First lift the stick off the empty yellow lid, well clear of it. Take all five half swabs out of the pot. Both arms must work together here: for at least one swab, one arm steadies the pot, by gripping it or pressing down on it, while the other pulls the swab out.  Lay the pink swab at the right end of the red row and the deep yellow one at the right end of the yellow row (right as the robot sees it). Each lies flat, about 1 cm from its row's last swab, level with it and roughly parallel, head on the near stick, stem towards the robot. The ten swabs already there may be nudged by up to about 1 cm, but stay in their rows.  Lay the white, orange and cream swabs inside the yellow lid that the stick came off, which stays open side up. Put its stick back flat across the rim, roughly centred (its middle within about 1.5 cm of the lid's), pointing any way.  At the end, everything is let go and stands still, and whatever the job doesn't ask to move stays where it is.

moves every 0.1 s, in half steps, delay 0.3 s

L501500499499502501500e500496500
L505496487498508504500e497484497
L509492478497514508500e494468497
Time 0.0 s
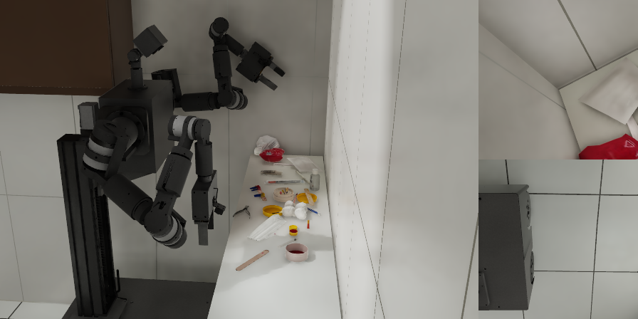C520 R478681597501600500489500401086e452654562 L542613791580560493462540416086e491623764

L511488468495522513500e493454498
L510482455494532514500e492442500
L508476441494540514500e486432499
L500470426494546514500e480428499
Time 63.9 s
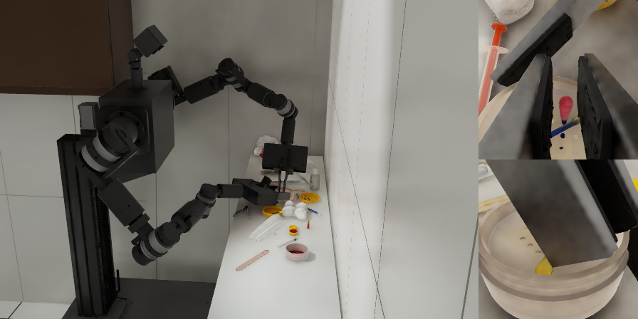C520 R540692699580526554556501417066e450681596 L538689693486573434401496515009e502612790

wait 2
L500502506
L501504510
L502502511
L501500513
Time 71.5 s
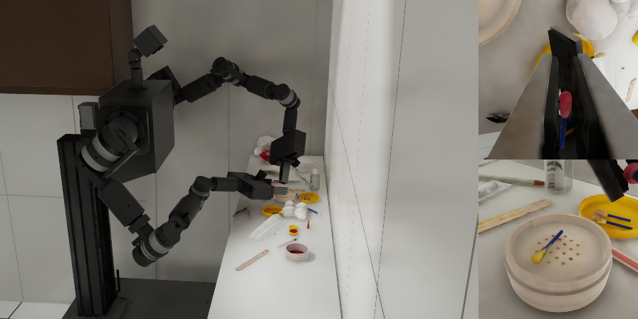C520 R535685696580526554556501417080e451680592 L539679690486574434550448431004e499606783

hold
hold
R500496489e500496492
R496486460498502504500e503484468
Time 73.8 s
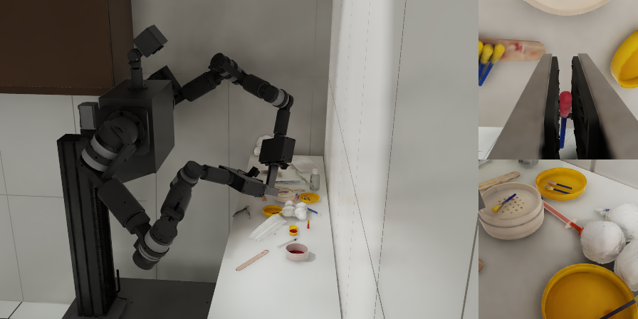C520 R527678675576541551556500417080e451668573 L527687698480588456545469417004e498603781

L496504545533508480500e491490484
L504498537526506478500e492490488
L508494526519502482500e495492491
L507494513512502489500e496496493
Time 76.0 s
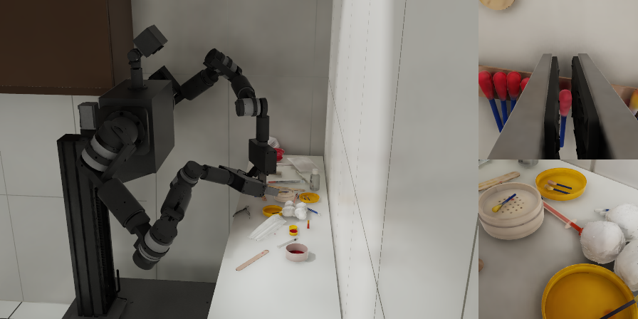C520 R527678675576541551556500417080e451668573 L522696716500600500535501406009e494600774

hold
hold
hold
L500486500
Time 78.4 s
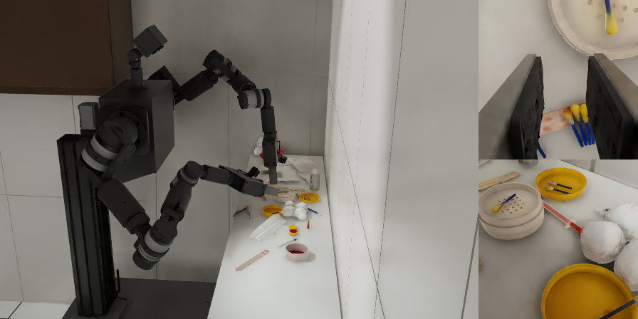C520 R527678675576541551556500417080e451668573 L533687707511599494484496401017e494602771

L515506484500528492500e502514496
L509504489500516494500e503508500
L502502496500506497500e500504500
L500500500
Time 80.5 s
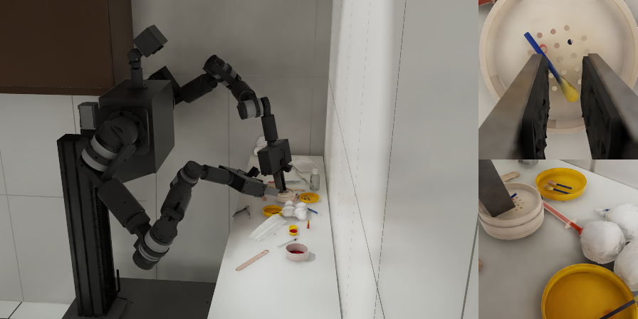C520 R527678675576541551556500417080e451668573 L539692701519598489450500413013e494606768

L500506500
hold
L500500500
hold
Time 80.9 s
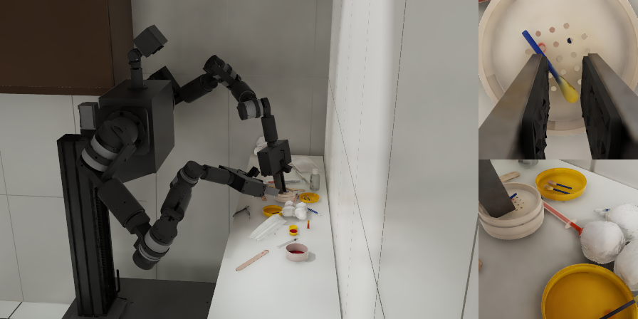C520 R527678675576541551556500417080e451668573 L539692700519598489450500413013e494606768

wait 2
L500502500500500500495
L500502500500500500495
L500502500500500500495
L499500499500500500495
L499500499500500500495
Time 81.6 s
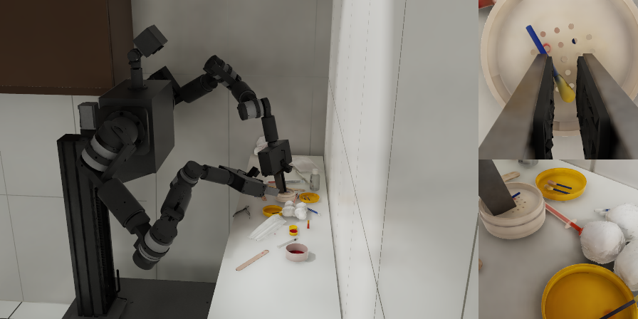C520 R527678675576541551556500417080e451668573 L540692701520597489450500413008e494606768

L499500501500500500495
L499500501500500500495
L499500499500500500506
hold
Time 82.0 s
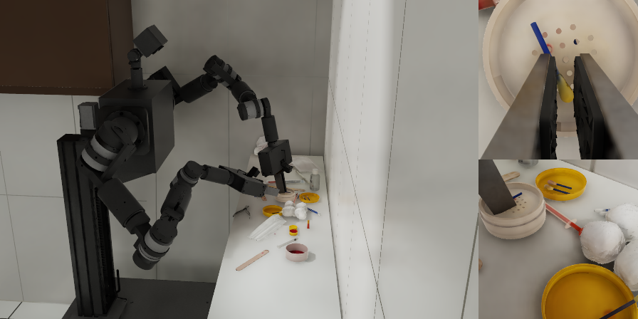C520 R527678675576541551556500417080e451668573 L540692701520597489450500413006e494606768

hold
L500498500500500500514
L500496500
L499496499500496500494
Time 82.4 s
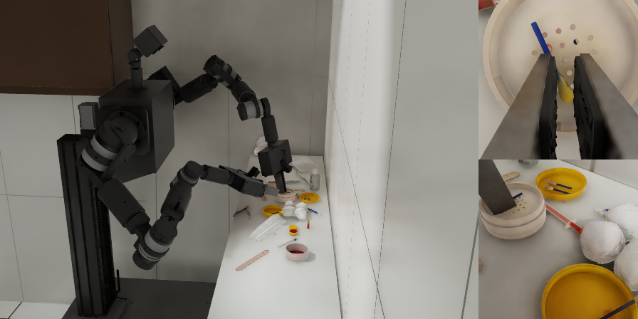C520 R527678675576541551556500417080e451668573 L540692701520597489450500413006e494606769

L500498500500492500490
L501500499500490500500
L501500499499490499500
hold
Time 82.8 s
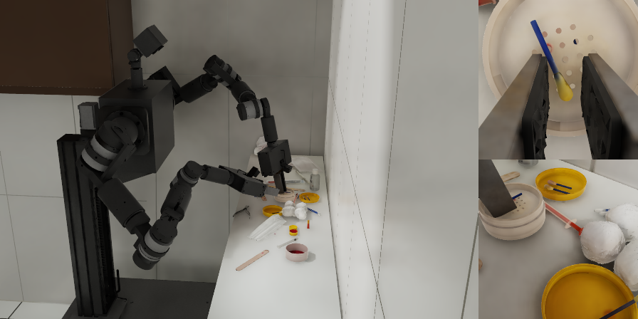C520 R527678675576541551556500417080e451668573 L539692700520597489452500412012e494606768

L500502500
L500504500
hold
hold
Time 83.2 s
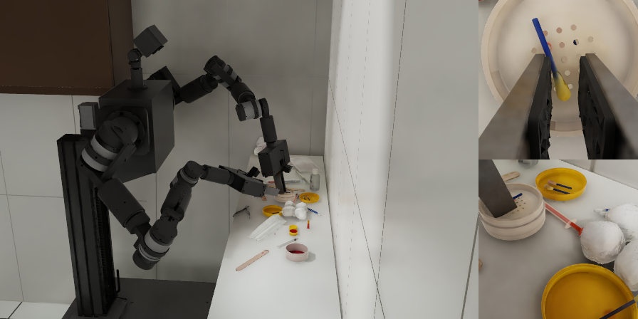C520 R527678675576541551556500417080e451668573 L539692700521597490457500410010e494607768

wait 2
L500496500
L500494500
L503494500500492500500
L504496499499482499500
L503500500500480497500
L504500502500482497500
L503502500499490499500
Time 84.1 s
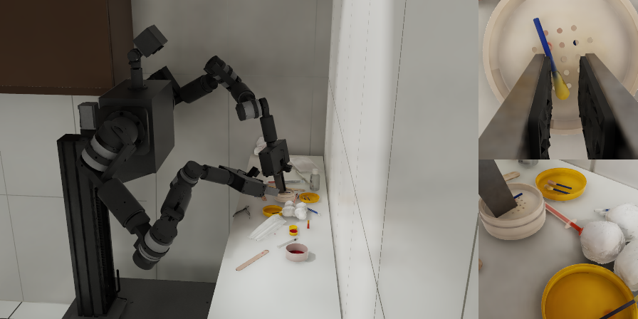C520 R527678675576541551556500417080e451668573 L540692700521597490461499408010e494608768

L501504499
L500504500
L500502500
hold
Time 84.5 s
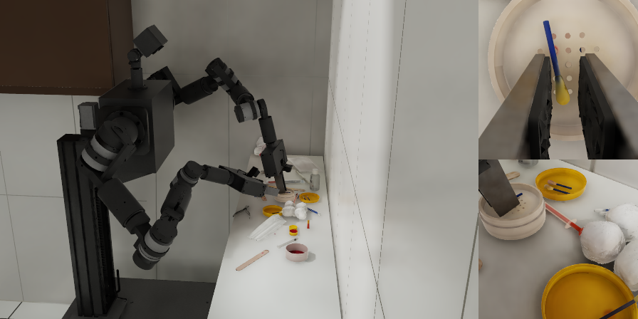C520 R527678675576541551556500417080e451668573 L540692700524597492471500404010e494611767

hold
hold
hold
L501500501501500501495
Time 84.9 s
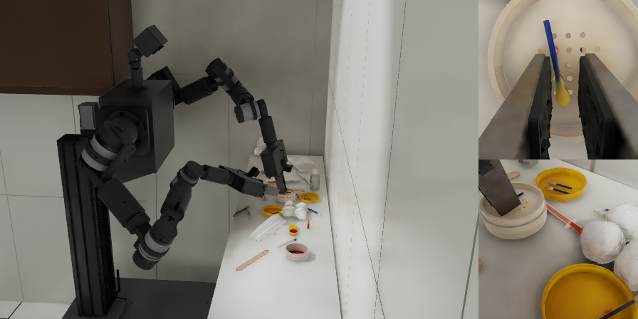C520 R527678675576541551556500417080e451668573 L540692700524597492471500404010e494611767

L501500501500500500495
L500502500500500500495
hold
hold
L499500501500500500505
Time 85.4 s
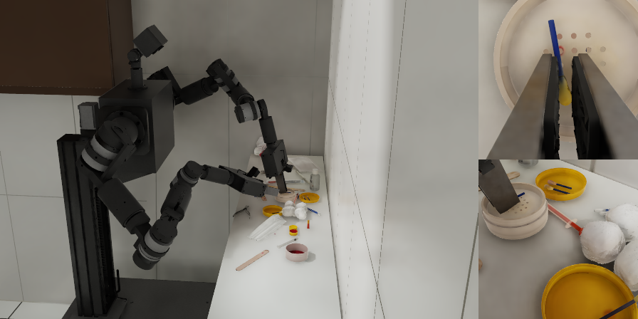C520 R527678675576541551556500417080e451668573 L541692700524597493472500404004e495612767

hold
hold
hold
hold
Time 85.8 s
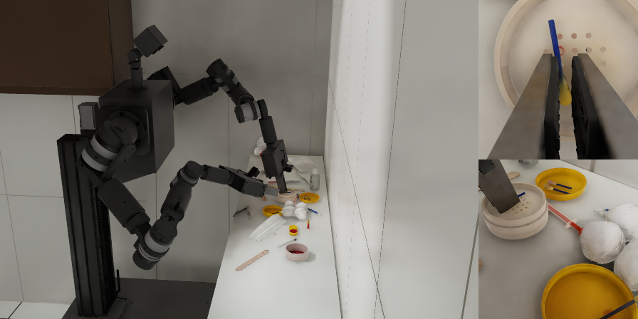C520 R527678675576541551556500417080e451668573 L541692700524597493471500404004e495612767

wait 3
L500496500
L500490500
L500482500
L500474500
L500484500
L501496499
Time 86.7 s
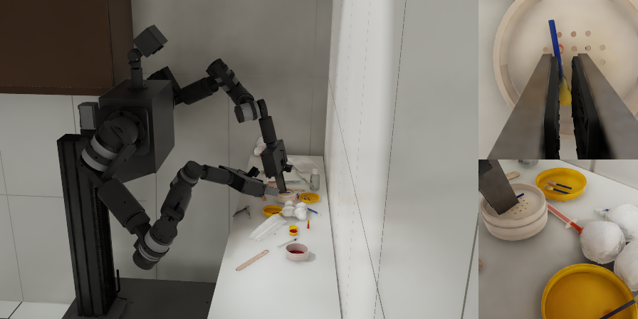C520 R527678675576541551556500417080e451668573 L540692700524597493471500404004e495612768

hold
hold
hold
hold
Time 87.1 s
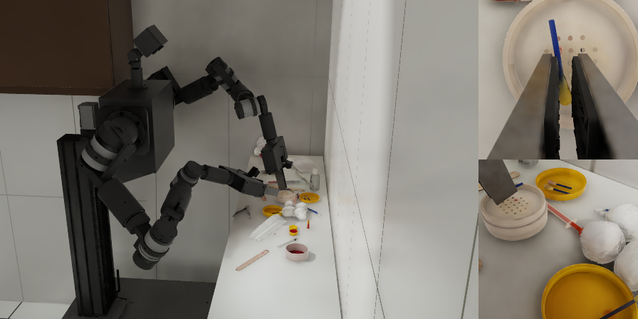C520 R527678675576541551556500417080e451668573 L540689700524597492471500404004e494610767

hold
hold
hold
R511502498498498504493 L500488500
R523504492496496507493 L499476501
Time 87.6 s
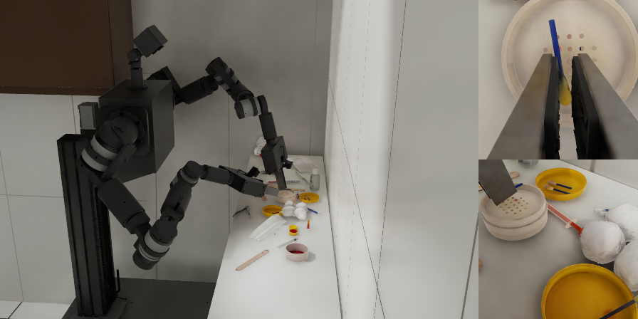C520 R527678675576541551556500417080e451667573 L540689700524597492471500404004e494610767

R519502494496496504486 L500480500
R516502493496496504486 L501490501509530497500
R519504491496496507486e505500506 L500498500516560496500
R520502492496498507486e505508512 L500500500514560495500
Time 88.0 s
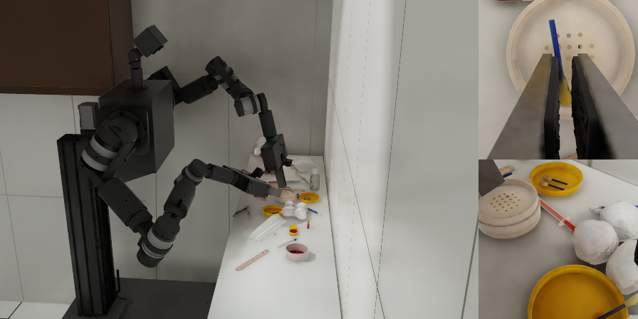C520 R529679673573544551557500418071e453665572 L540687700524597493471500404004e494609767

R510500499498500504486 L500500500509532497500
R509500497497498503486 L500500500507530499500
R513502496498498504486 L501500499510544496500
R514502495498498504486e501508510 L500500500510542496500
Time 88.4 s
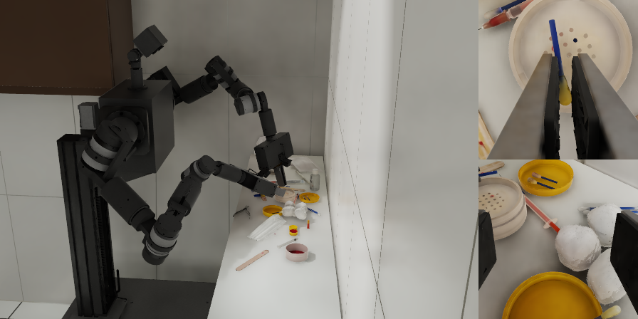C520 R534679672571549551559500419046e455663573 L540686700523597493438509422004e494609767

R512502495497498503486e501514513 L500500500509538497500
R509500497498498504486 L500500500507530499500
R509502497497498503486 L500500500507526499500
R509502497499498501488e500510511 L500500500507528496500
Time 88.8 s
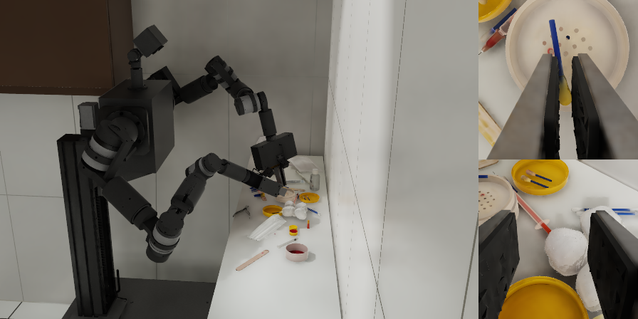C520 R536679671569551551560499420028e456662573 L540686700523597493419516444004e494609767

R507502496500498503492e499516514 L500500500506526497500
R506502497 L500500500507524499500
R507500499497500503500 L500500500506520497500
R506500500 L500500500504518499500
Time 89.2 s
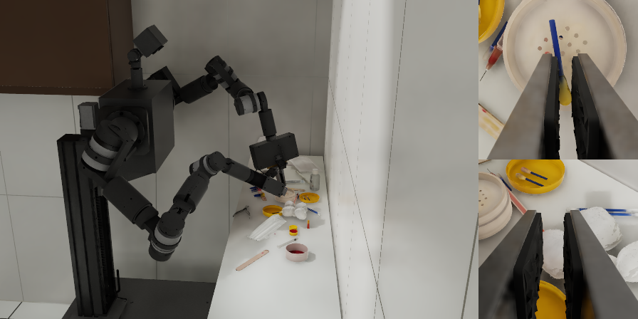C520 R538679670567554552562499421006e457663575 L540686700523597493409519464004e494609767

R504500499e501506507 L501498499504518499500
R504502499499498501500e500508508 L500500500504516499500
R504502499 L500500500503514500500
L500500500501510499500
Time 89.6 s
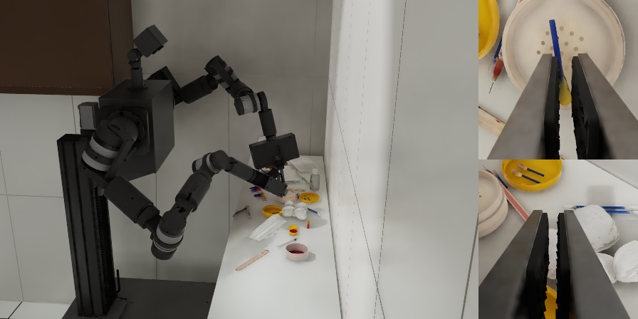C520 R539680670566555551562499421003e458663576 L540686700523597493404522480004e494609767

R500500500497498506500 L500500500512548495500
R500500500493496510500 L500500500521588494500
R500498500493494510500 L500500500524596494500
R500500500494494508500 L500500500524596494500
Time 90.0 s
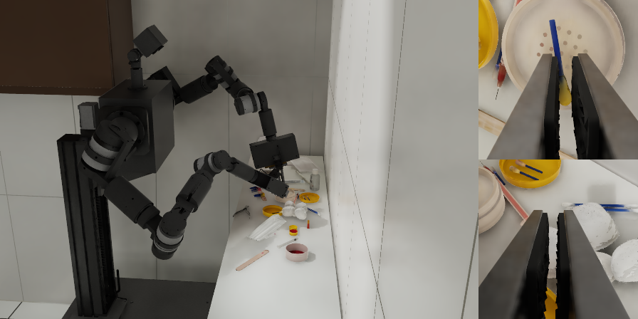C520 R540681669564557551562500422003e458663577 L540686700523597493403523497004e494609767

R500500500494496508500e517488512 L500500500523596492500
R499500501493496510500e518488516 L500500500523596492500
R499492501497496506500 L501492501513552496500
R500482500 L500486500501508499500
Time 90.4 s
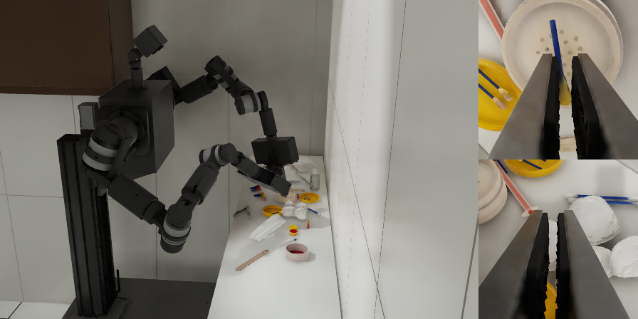C520 R540681669558564550565500424003e462658578 L540686700523597493430522568004e494609767

R500490500 L501490499
hold
hold
hold
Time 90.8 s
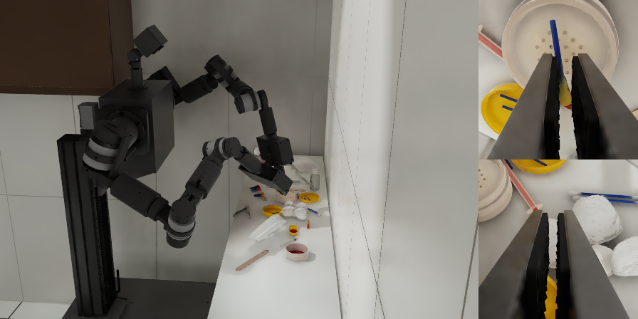C520 R540679669555567550567501426003e464656579 L540684700524597492456518588004e494608767

L494500497501506499500e499496499
L483500488504522496500e496482501
L468500480506542495500e494466505
L453504481507554493500e492454512
L444510492510560493500e488448514
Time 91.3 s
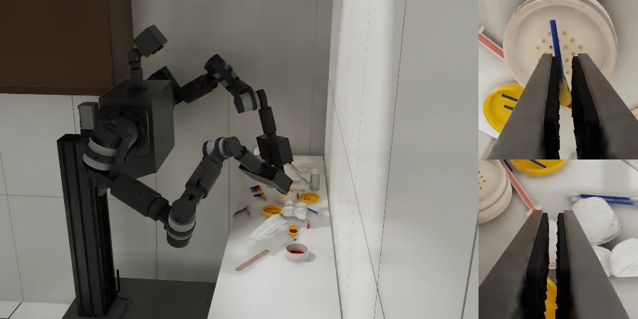C520 R540678669555567550567501426003e464656579 L539684699524597492460517590004e493606767

L439518508513560493500e487446515
L444520516512552495500e485452514
L457518521509540497500e485462511
L474510516506522500500e491478505
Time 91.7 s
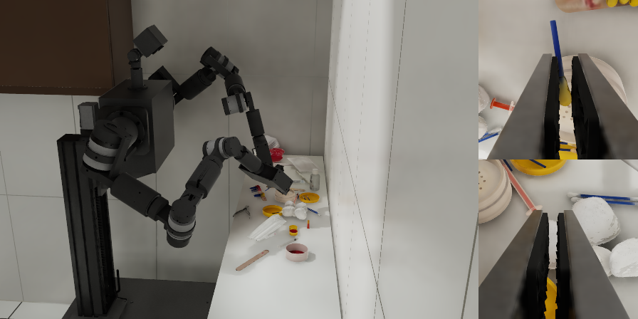C520 R540678669555567550567501426003e464656579 L528686697524596488502511599004e491597769

L491502505503508500500e496492501
hold
hold
hold
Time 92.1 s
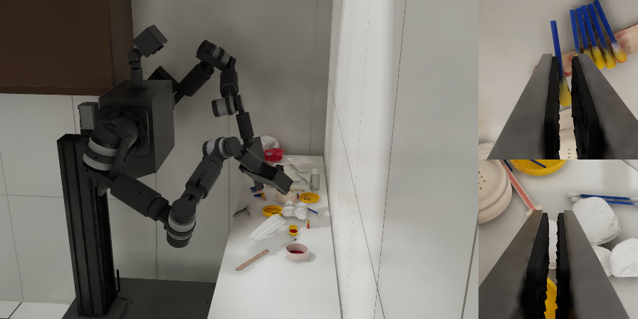C520 R540678669555567550567501426003e464656579 L520689700523597488527506596004e489590771

hold
L503512497
L504522496
L502516496
L500514497
L501516499
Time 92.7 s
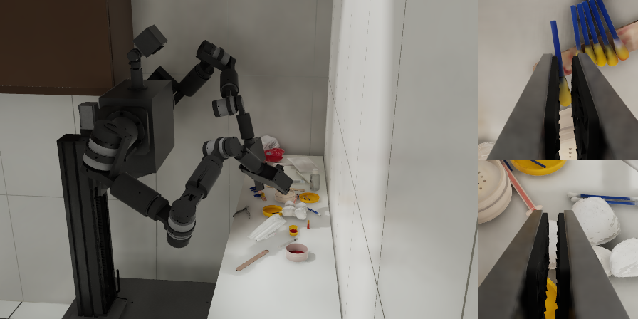C520 R540678669555567550567501426003e464656579 L520690700523597488527506596004e489591771

L503512500
L504506499
L507508496
L510512496
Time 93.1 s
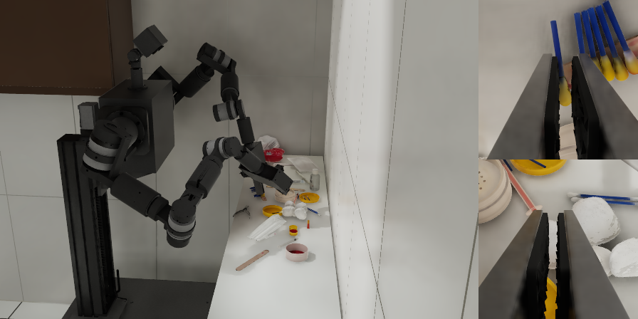C520 R540678669555567550567501426003e464656579 L521694700523597488527505596004e489593770

L504508499
hold
L500500500500500500514
L500500500500500500506
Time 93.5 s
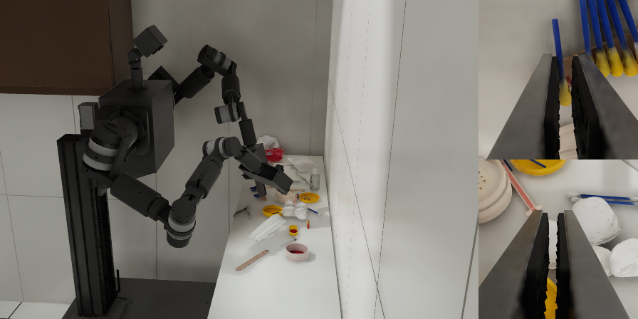C520 R540678669555567550567501426003e464656579 L523695699523597488527506596004e490594769

hold
hold
hold
hold
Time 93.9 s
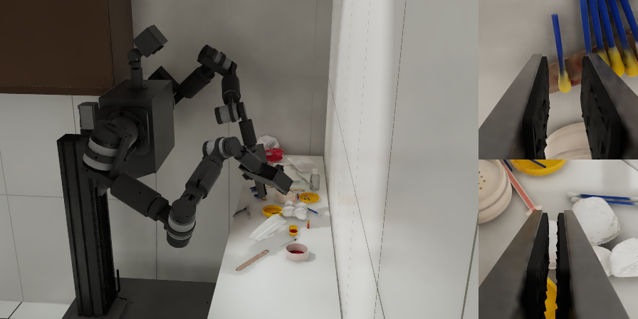C520 R540678669555567550567501426003e464656579 L523695699523597488527506596012e490595769

hold
L500488500
L501474501
L508440509500500500519
L518410516500500500519
L512442510500498500505
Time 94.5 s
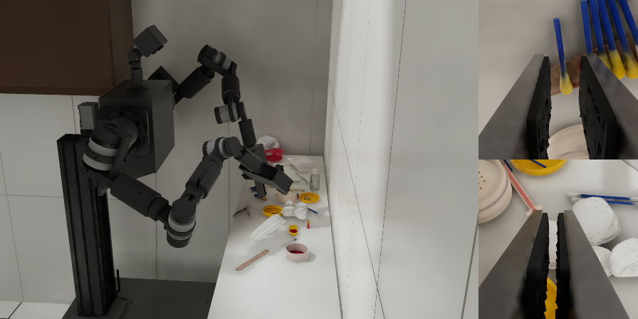C520 R540678669555567550567501426003e464656579 L522693699523597488527506596011e490593770

L503486503e492486500
Le494492497
hold
hold
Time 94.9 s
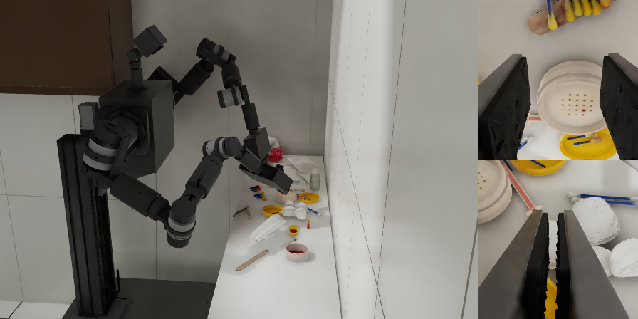C520 R540678669555567550567501426003e464656579 L525681701523597488527506596030e489588773

hold
Le500498500
L501500501500496500500e499498501
L504500504497490500500e500498503
L505500506496484501500e503498506
L508498509497478503500e501500504
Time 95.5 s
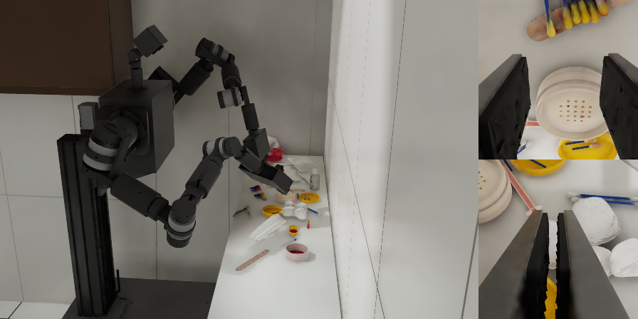C520 R540678669555567550567501426003e464656579 L524682701523597488526506596030e488588772

L508498512496474504500e501500504
L508500514494470505500e503498509
L511500515494466505500e503500509
L512500516494462505500e503500509
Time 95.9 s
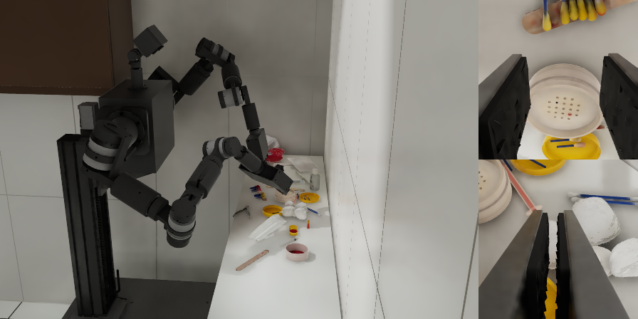C520 R540678669555567550567501426003e464656579 L526681702523597488513509599030e488588773

L512500519491460505500e504498510
L512498522491458505500e504498513
L513498523493454507500e503500509
L513500520493450507500e504500507
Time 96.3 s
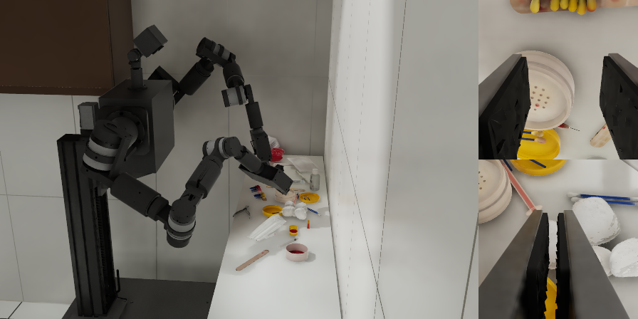C520 R540678669555567550567501426003e464656579 L528681706522597490486513598030e489587774

L513500523493448507500e504500510
L513500526490446507500e504498513
L513500526490444507500e505498514
L513500526493444507500e505502512
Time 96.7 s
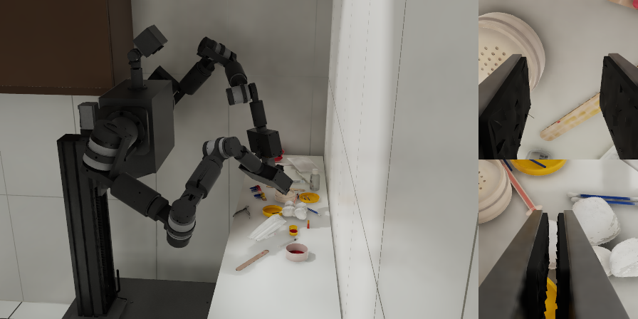C520 R540678669555567550567501426003e464656579 L531681711520598492447518583030e490587777

L513500526493444507500e504502510
L513500526491442508500e504500513
L512500527491440508500e504500513
L512500527491440505500e504498513
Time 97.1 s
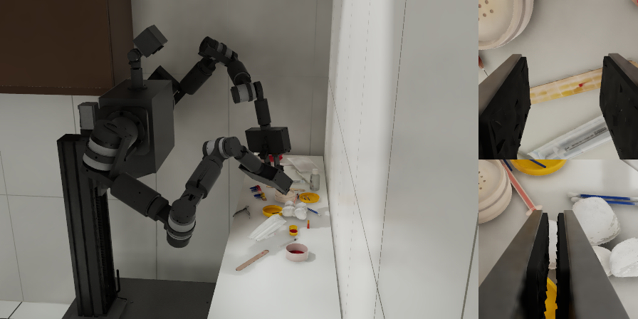C520 R540678669555567550567501426003e464656579 L534681716519598493419519556030e491587780

L512500527493442504500e505500514
L512500527493442507500e504502513
L510502529493442507500e504500513
L509502527494442505500e504500513
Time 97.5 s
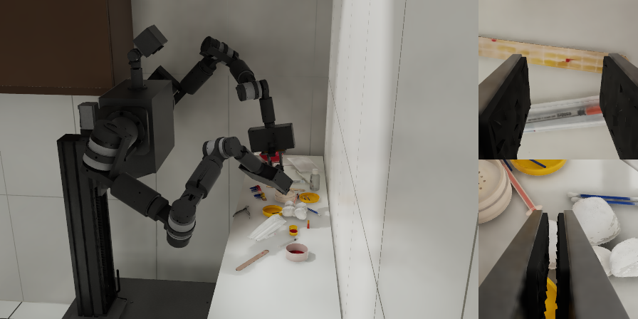C520 R540678669555567550567501426003e464656579 L536681722516599495402517512030e492587783

L508502526494444505500e502502511
L508502526494446505500e502500511
L508500526494448505500e502500511
L506500524494450505500e502502511
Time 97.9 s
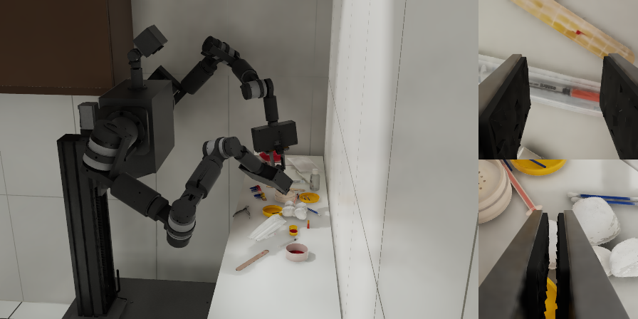C520 R540678669555567550567501426003e464656579 L539681728513599496406512468030e492587786

L506502521497452506500e503502509
L505502520497454506500e504504507
L505502520497458503500e502500511
L505502520497462503500e501500510
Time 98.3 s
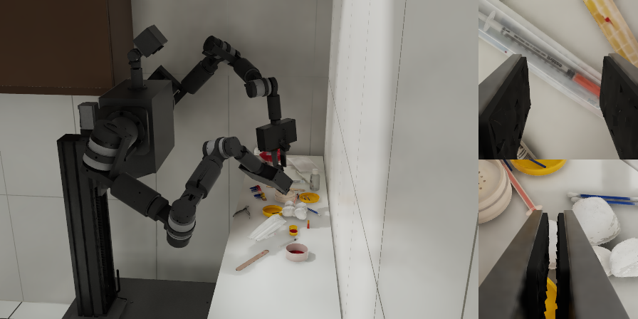C520 R540678669555567550567501426003e464656579 L540682733511599497426506433030e493587788

L505502517497466503500e501500507
L502500514498468504500e503502506
L502500511498472504500e501502504
L503502509499478501500e500500506
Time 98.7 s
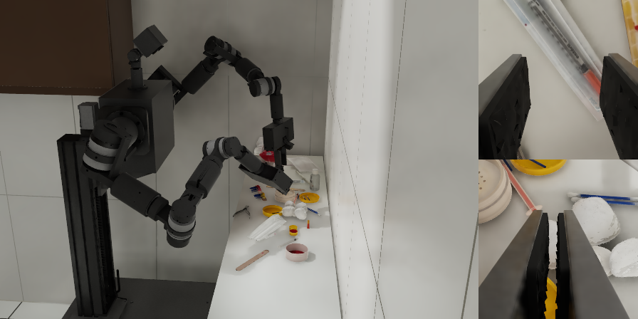C520 R540679669555567550567501426003e464656579 L541682738509600497452502412030e494588790

L501500507499482501500e500498506
L501500507499486501500e500498503
L501500504500492500500e500500503
Le500500500
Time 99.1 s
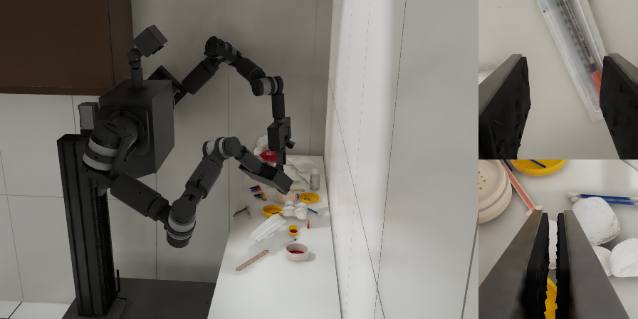C520 R540679669555567550567501426003e464656579 L541682740507600498467500406030e494588791

hold
hold
hold
hold
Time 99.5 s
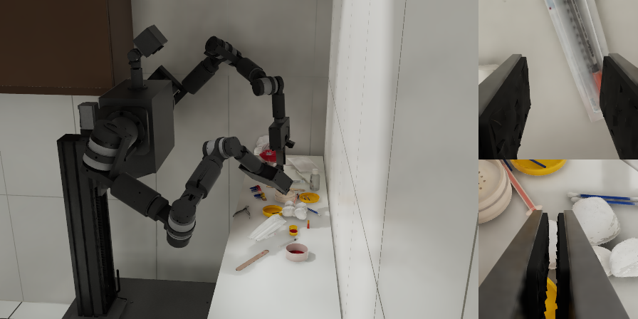C520 R540679669555567550567501426003e465656580 L541682740506600498472499404030e494588792

R505502509e505498509
R517510533500500503500e519492529
R529520563498498507500e533486556
R535526585498498507500e540482575
R538526596497498506500e539476586
R535522593496498504500e534472589
R529516585496498501500e525474583
